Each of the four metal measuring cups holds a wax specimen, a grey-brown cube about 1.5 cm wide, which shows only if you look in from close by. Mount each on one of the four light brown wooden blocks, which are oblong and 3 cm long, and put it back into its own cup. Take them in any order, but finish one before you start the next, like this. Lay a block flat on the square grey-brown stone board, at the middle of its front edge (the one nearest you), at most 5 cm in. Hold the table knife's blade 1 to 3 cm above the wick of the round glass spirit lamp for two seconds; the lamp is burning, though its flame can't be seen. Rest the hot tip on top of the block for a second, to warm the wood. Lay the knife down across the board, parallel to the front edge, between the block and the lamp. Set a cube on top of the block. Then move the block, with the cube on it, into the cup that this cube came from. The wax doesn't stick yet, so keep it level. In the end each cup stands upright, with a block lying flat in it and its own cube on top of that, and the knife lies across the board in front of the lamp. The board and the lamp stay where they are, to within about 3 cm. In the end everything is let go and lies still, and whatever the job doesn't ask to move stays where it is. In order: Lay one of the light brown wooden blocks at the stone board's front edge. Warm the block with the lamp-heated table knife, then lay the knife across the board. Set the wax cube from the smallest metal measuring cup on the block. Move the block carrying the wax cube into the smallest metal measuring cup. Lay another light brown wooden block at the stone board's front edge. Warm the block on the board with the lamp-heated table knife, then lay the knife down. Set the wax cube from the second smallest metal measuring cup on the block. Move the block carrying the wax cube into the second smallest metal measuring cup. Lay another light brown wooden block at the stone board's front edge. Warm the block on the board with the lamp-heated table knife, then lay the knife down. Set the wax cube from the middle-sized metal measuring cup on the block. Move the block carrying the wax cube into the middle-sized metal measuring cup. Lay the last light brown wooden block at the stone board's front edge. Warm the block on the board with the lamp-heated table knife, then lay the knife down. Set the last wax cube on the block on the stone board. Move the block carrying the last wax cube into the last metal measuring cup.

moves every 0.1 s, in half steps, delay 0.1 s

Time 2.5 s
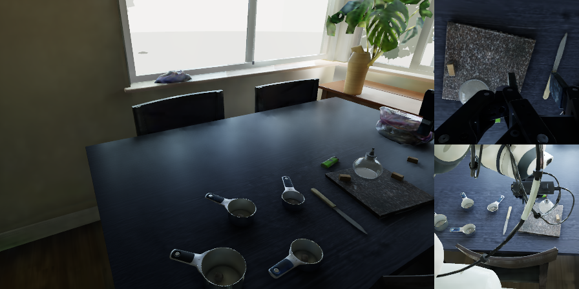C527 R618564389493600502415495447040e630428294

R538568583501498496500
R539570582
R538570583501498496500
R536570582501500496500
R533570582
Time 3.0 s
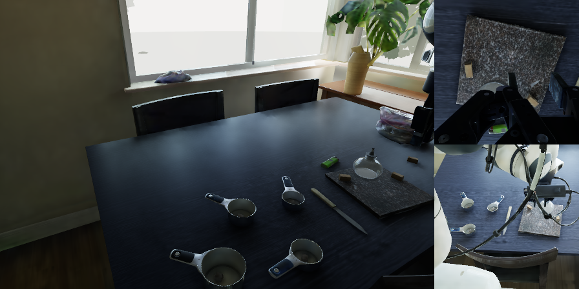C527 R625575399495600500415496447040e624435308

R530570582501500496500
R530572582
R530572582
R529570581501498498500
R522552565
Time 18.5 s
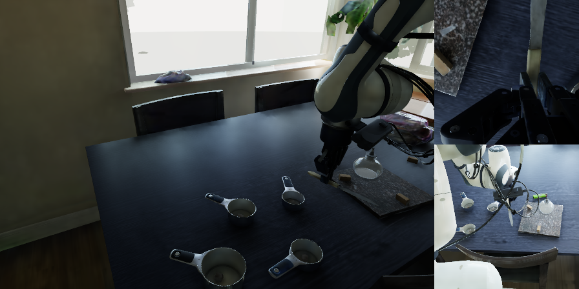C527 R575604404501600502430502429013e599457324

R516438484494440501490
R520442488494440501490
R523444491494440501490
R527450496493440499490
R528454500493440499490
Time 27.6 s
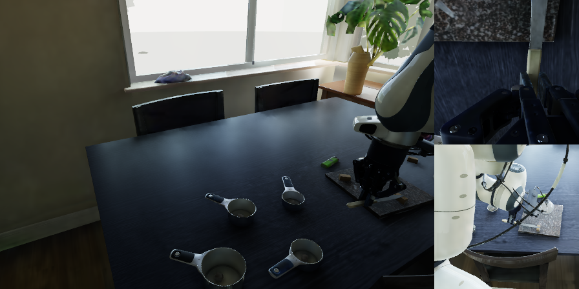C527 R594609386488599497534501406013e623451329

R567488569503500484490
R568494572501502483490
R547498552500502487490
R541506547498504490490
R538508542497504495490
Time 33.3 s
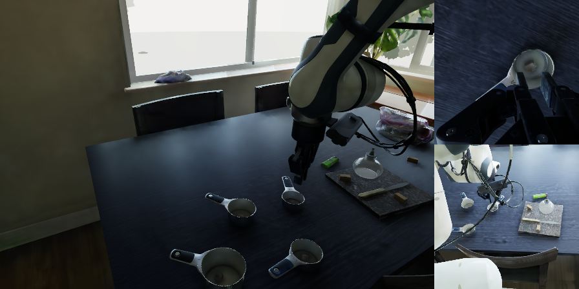C527 R553602397500600500436501423022e593457320

R482510493499514502500
R488506495499510502500
R494502495499508502500
R495500496499508502500
R495500496499508502500
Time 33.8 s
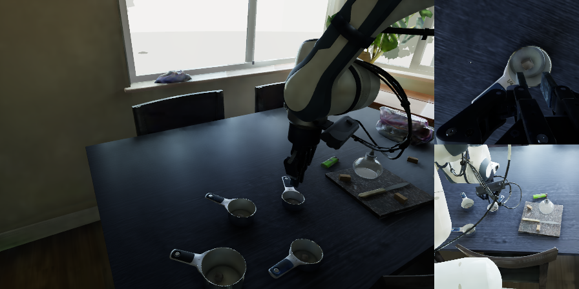C527 R552603397501600500434501425022e591458320

R494500495499508502500
R494500495500506500500
R495502496
hold
hold
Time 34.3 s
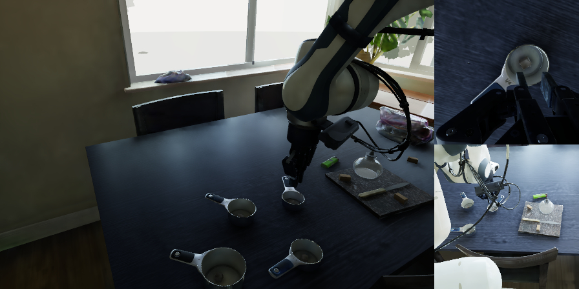C527 R551603396500600500432500427022e591458319

hold
hold
hold
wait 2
R497508503500484500500
R496516505500468500500
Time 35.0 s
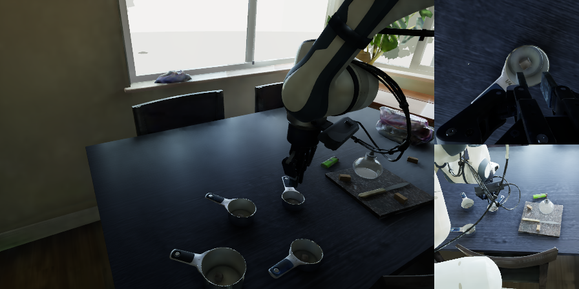C527 R551603396500600500432500427022e590459320

R496524505500454500500
R496530505500444500500
R499532504499440502500
R502532504500440503500
R502530507500440503500
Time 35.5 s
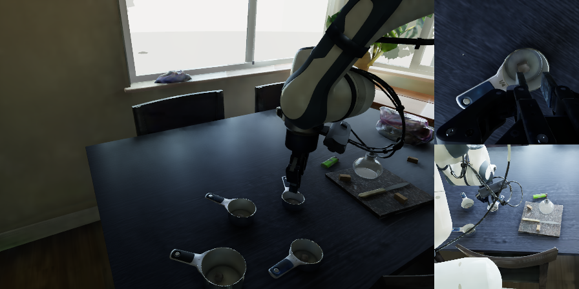C527 R551608395501600498456499410022e591462322

R498530509503438503500
R494532511505452504500
R491534511505466504500
R491532511505478504500
R493522512506484505500
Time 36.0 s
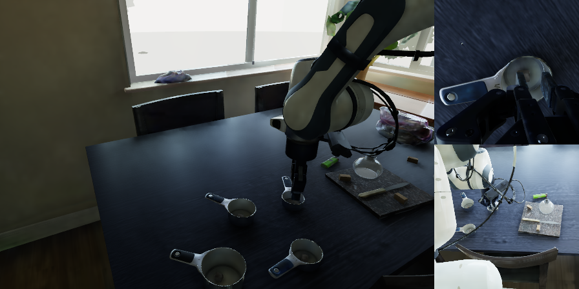C527 R552614395502600497479498402022e592465325

R491512514506488505500
R493504512506490505500
R493500512505492504500
R494498511505492504500
R492498509503494505500
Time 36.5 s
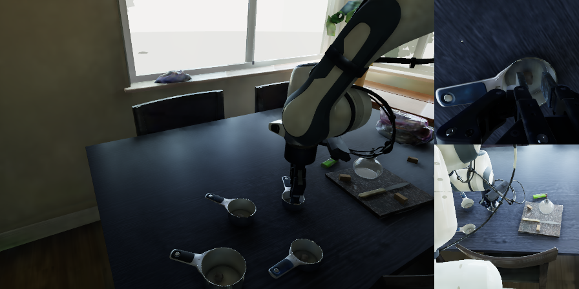C527 R551615396502600498482499402022e592467326

R496506507503494505500
R499514504
R502520501
R500516497
R497516497
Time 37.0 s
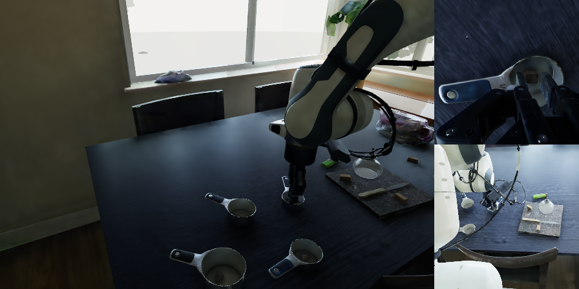C527 R551617396500600500484500401022e593467328

R497514500
R497512500
R499510502
R499508502501500498478
R499506502501500498478
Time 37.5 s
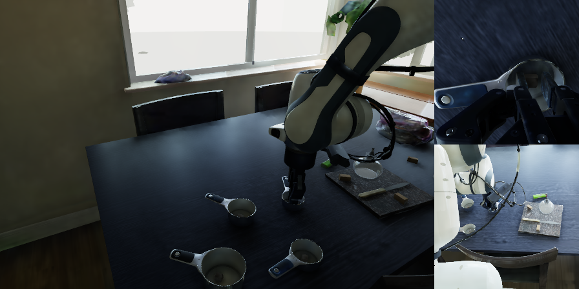C527 R551619396500600500484500401019e592469328

R499502502500500500481
R499502502500500500487
R499502502500500500487
R499502502500500500487
R501482496
R505460491
R505432491500510500490
R506404489500520500490
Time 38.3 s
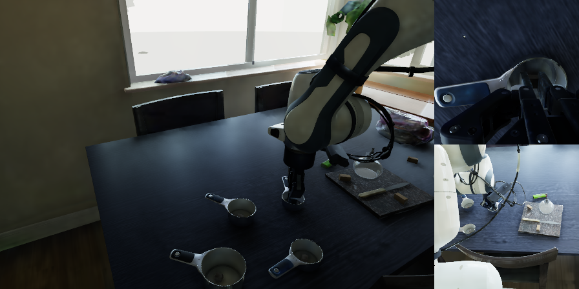C527 R550617397499600501484500401014e593467328

R520388488498530499490
R536384485495536496490
R565406478495538496490
R587430473495540496490
R602458465494542498490
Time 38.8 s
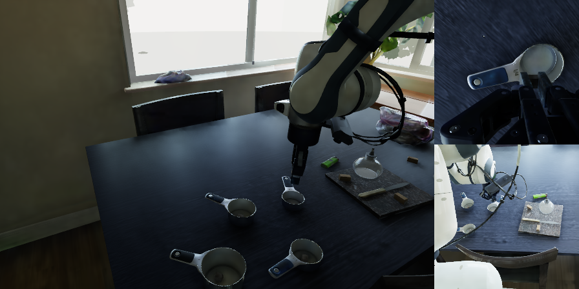C527 R555602401499600503467502405014e597459324

R609474463493542499490
R608480467494542501490
R607482472496542502490
R604480475499542502490
R601480475499542502490
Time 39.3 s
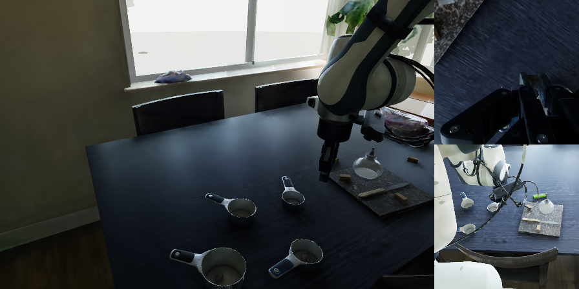C527 R573601399501600500449501414014e602453323

R599480475500542503490
R597480477500542503490
R597480477500542503490
R599480478500544503490
R597478477500544503490
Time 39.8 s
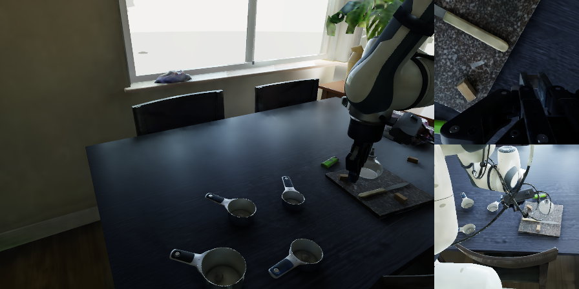C527 R593601399502600500429501430014e608450323

R597478477500542503490
R596480478500542503490
R590480479502542504490
R563482480502532504490
R553482479500528503490
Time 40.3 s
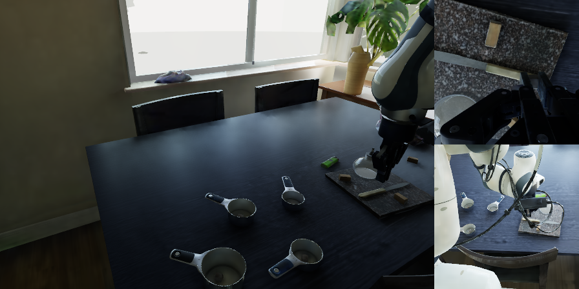C527 R612601398501600499415501447014e613448323

R545484480500526503490
R544484482500526503490
R541486482500524503490
R528484482502520504490
R521486484502518504490
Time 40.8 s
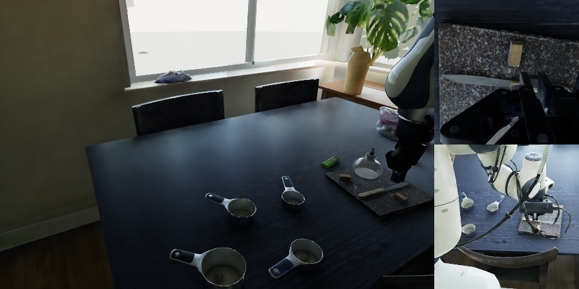C527 R619601398502600499411501455014e616448324

R517488483502516504490
R516490484500516503490
R516492484500516503490
R517494486502516501490
R518496484502516501490
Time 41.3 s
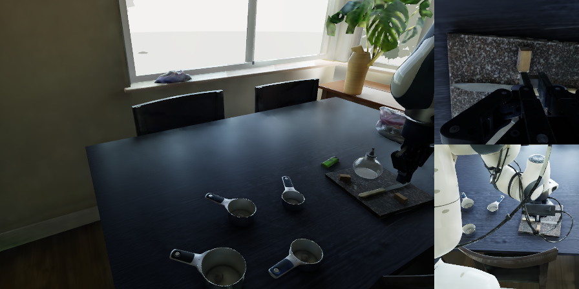C527 R623602397501600499408501461014e618448324

R514496486502514501490
R510496485500510503490
R506494487500510503490
R505494488502508501490
R502494488502508501490
